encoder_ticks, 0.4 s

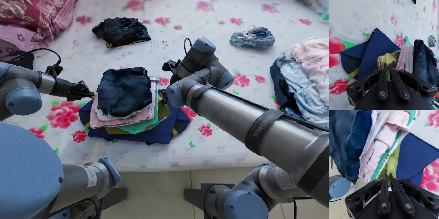R joints -57 -97 -113 -56 118 -1, 434 -41 174, -19 43 -88, 51 -73 -46, 9. L joints -50 -85 -127 -64 55 16, 467 325 165, 31 -49 -82, 33 -75 58, 10. Camera 75 -22 762, 47 -3 -88, 0 -100 4
1395,944,765,1413,3386,2038,9,1480,1082,601,1323,2676,2228,10

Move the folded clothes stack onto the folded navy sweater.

1392,921,747,1442,3393,2035,0,1482,1053,588,1357,2682,2229,0
